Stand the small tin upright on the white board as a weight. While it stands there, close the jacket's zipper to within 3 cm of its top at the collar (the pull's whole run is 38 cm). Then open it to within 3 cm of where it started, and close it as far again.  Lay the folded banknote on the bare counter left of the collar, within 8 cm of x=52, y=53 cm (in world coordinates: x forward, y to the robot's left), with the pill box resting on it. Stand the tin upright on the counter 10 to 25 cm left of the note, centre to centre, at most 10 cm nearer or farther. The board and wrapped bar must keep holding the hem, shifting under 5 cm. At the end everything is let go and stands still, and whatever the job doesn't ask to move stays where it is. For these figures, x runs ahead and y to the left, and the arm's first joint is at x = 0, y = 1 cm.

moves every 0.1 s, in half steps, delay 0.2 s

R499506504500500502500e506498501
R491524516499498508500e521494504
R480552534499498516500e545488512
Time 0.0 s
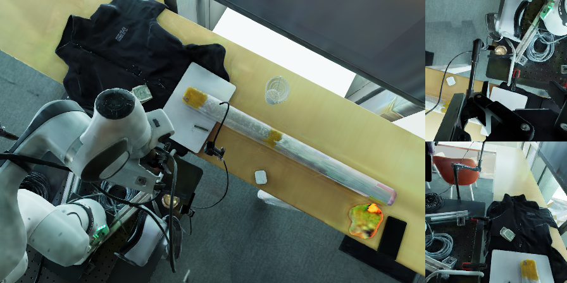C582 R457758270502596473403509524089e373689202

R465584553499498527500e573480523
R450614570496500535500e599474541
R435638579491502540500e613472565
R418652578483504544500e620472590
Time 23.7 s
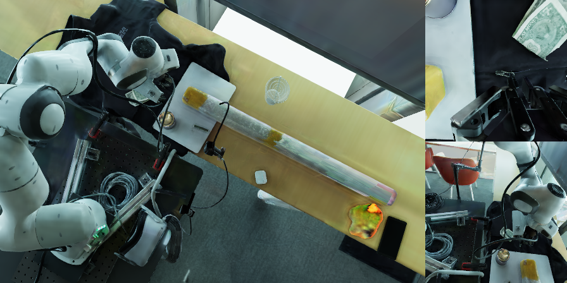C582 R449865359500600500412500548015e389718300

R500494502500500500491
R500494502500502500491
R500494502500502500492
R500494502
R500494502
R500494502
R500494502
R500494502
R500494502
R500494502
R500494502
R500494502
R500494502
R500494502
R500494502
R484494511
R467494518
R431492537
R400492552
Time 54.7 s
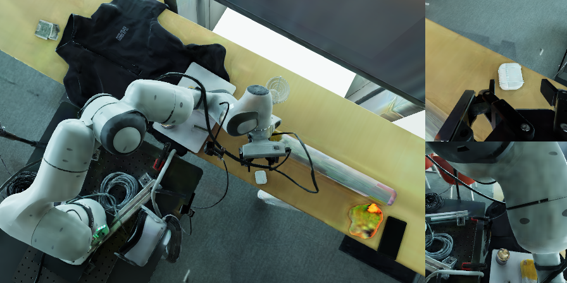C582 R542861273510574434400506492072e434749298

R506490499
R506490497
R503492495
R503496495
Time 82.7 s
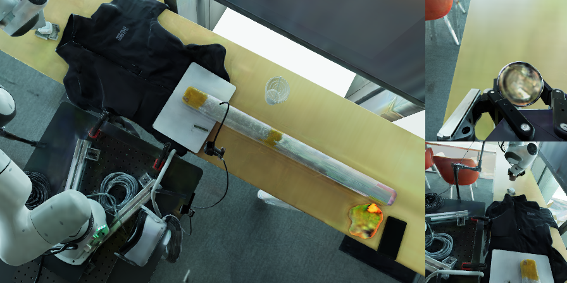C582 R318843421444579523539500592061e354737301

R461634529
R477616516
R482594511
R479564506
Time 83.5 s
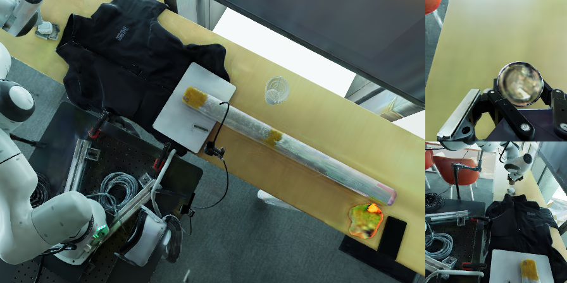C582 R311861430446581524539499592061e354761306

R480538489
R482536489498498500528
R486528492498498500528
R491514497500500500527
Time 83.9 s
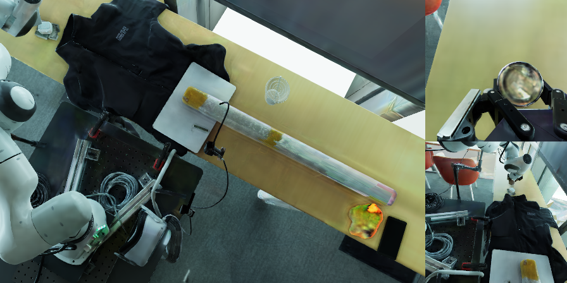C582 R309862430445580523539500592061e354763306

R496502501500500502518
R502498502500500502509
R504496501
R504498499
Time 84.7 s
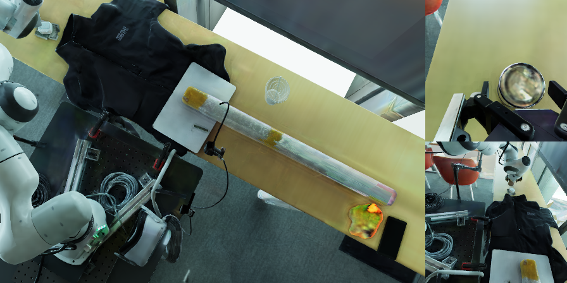C582 R308865430445580523539500592089e355766306

R501502494
R501502494
R501502494
R501502494
R501500496
R499500496
R499498496
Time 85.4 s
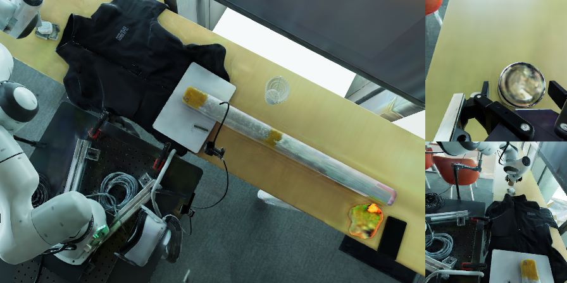C582 R308865429445580523539500592089e355766306

hold
hold
R500496498
R500496500
R500496500
R500496500
R500496500
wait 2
R515480493
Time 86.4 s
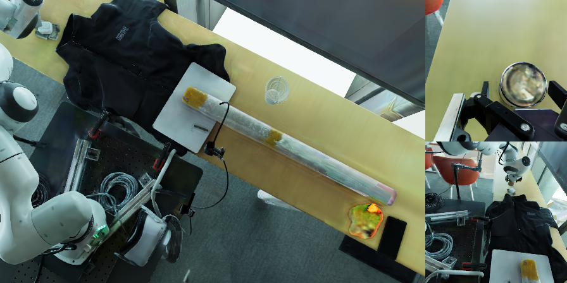C582 R308865429445580523538500592089e355766306

R528462487
R554428474
R574400460
R597384442
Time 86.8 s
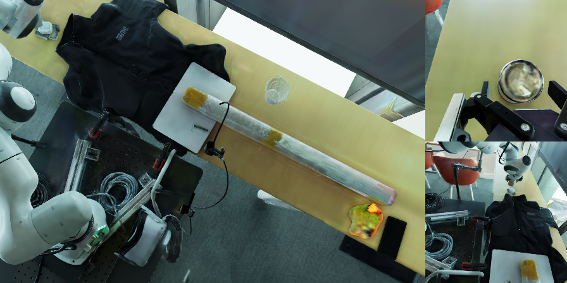C582 R310863429445580523539500592089e354761306

R612378423
R611390415
R604404410
R578428423
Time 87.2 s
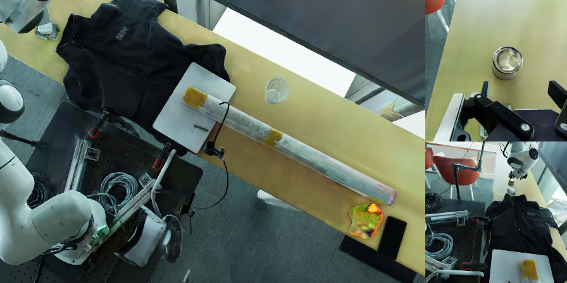C582 R325847425445580524539499592089e355743303

R556448437
R529472458
R512488477
R504498491499498494500
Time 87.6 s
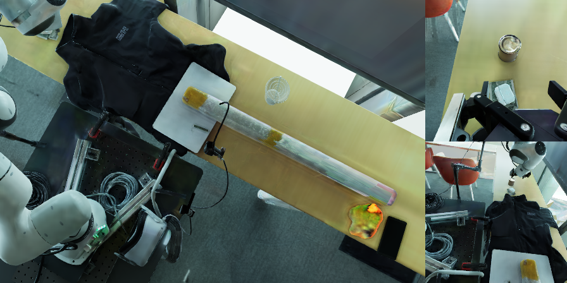C582 R337836415443579523540501592089e358726298

R502502500501498494500
R505502505501498494500
R508500511503498493500
R508498513503498493500
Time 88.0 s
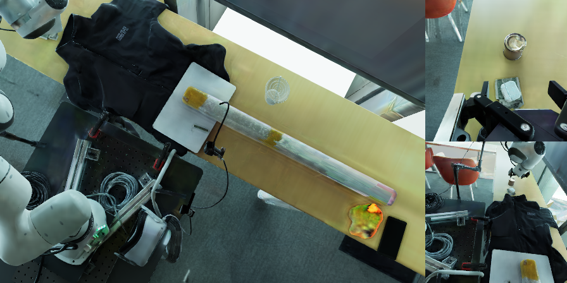C582 R337835412443579522539502592089e359723296

R506498513
R502498514
R500500512
R497502509
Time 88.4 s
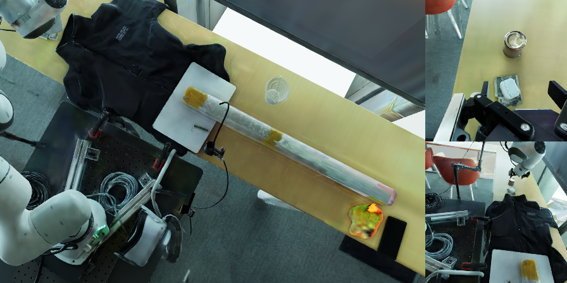C582 R338835412444580522538501592089e359723296

R497504507
R499504504
R498506502
R498506502
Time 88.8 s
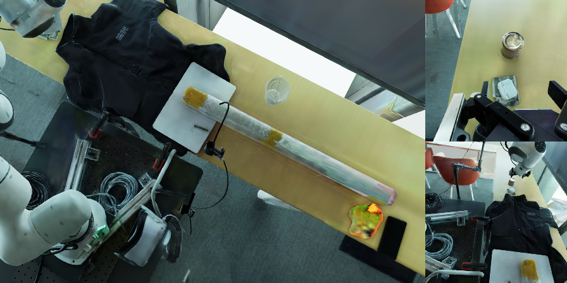C582 R338834413445580523538500592089e359723296

R498506502
R498506502
R500506502
R501504504
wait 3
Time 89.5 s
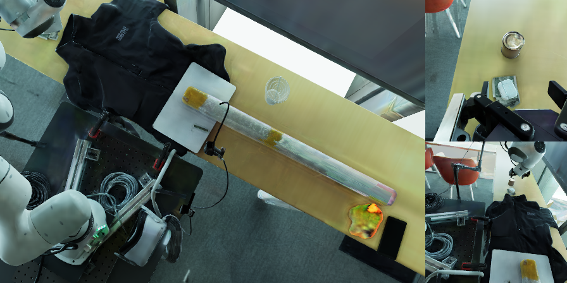C582 R338835413445581523538500593089e358723296

hold
hold
hold
hold
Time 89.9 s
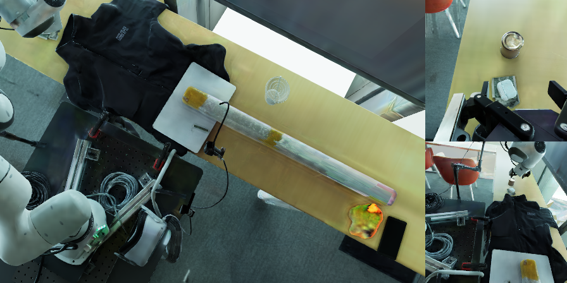C582 R338835414445581523538500592089e358724296

hold
hold
hold
hold
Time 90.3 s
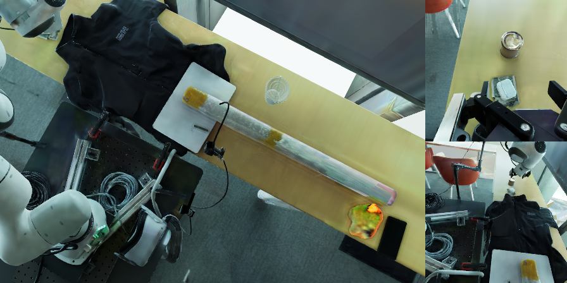C582 R338835414445580523538500592089e358724296

hold
hold
hold
hold
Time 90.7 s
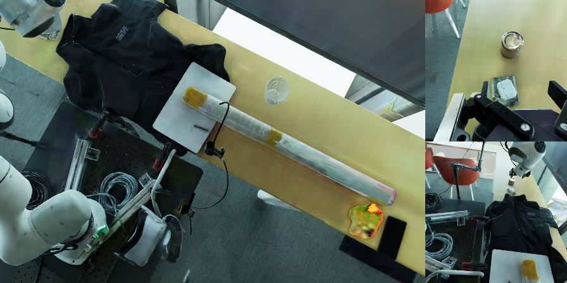C582 R338835414445580523538500592089e358724296

hold
hold
hold
hold
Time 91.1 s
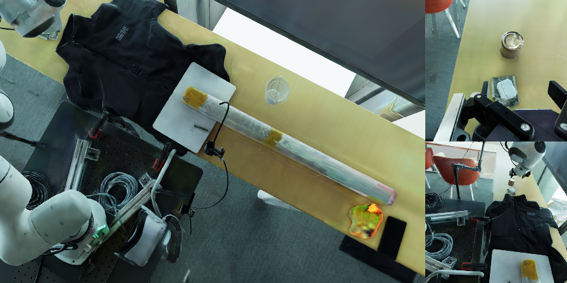C582 R338835414445580523538500592089e358724296

done
